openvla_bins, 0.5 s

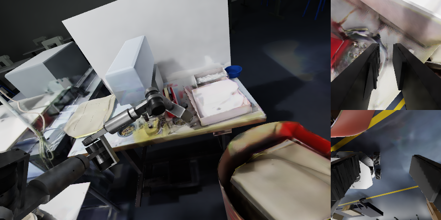R 631 346 231, 17 85 49, 87 11 -48, 72. L 111 42 792, 55 34 76, 66 38 -64, 18. Base. Head 30 44. Camera 590, -28 -73 -62

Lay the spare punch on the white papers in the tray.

128 128 128 128 128 128 254 135 125 97 140 190 166 57 128 128 128 128 128
